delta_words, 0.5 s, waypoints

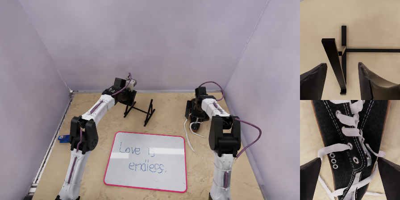R 278 846 561, 8 93 36, 98 0 -22, 89. L -143 796 661, 30 73 61, 90 0 -43, 50. Camera 876, -1 76 65, 100 1 0

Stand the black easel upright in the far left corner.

R right 2 down 2 near 3 tipnear 1 cw 1 close 1 L right 1 up 5 away 2 tipaway 1 open 1
